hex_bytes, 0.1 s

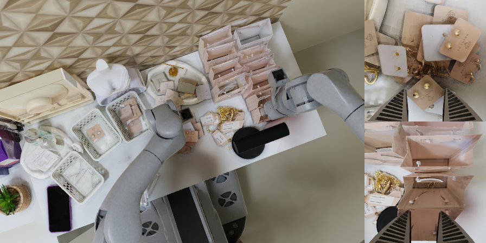R 291 1241 189, -1 100 3, 95 0 31, 44. L -65 1359 119, -5 100 -7, 42 -4 -91, 59. Camera 1386, 0 99 12, 100 0 0

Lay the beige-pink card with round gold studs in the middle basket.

7F082471F7EB8787FBA077E880E72480080080088B
